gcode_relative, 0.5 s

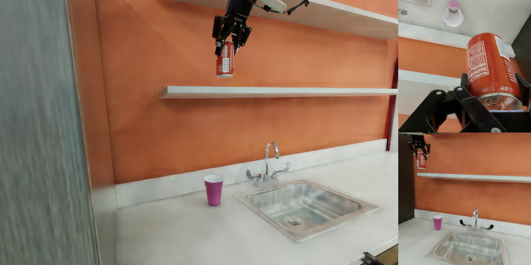R 518 131 599, 42 13 -90, -26 96 2, 58. Camera -47 463 438, 92 -38 -14, -39 -92 -3

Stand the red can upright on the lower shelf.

G91 G1 X101.0 Y-7.1 Z14.4 A-0.3 B0.2 C-3.0 S17.8
